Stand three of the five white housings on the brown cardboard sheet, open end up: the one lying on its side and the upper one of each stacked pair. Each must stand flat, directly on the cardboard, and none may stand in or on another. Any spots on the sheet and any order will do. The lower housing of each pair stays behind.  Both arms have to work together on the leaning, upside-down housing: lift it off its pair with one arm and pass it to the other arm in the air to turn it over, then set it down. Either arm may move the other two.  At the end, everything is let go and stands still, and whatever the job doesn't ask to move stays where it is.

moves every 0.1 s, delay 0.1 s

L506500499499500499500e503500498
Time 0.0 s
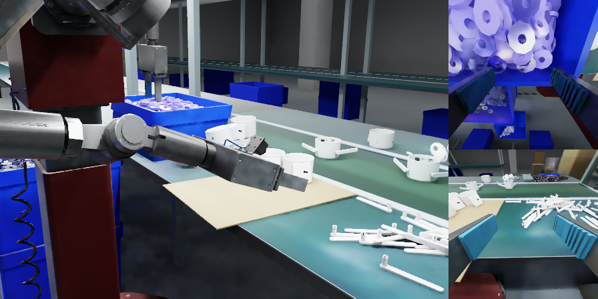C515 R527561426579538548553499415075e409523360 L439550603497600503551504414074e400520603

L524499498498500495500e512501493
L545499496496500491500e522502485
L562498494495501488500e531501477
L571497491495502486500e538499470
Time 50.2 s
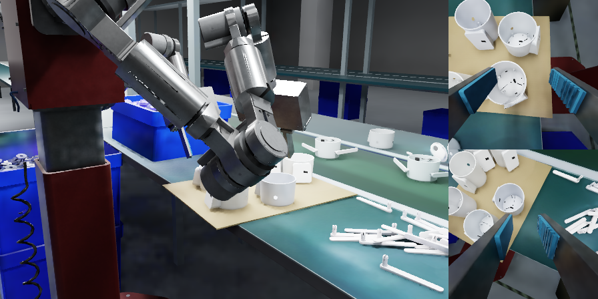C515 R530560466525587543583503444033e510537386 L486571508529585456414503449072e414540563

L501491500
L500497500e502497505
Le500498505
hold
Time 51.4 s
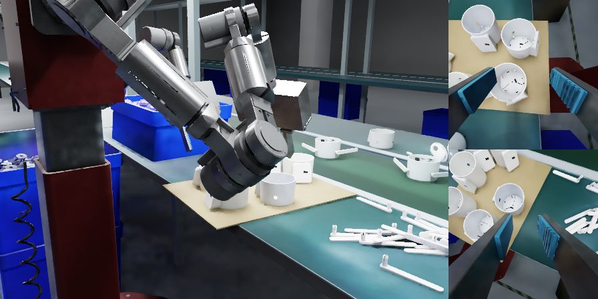C515 R530560466525587543583503444033e510537386 L486569508529585456414503449073e415538564

hold
hold
hold
hold
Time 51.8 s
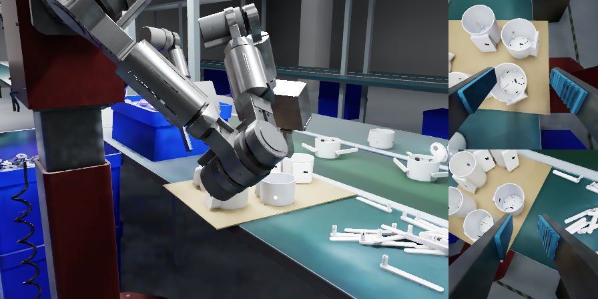C515 R530560466525587543583503444033e510537386 L486569508529585456414503449073e415538564

done
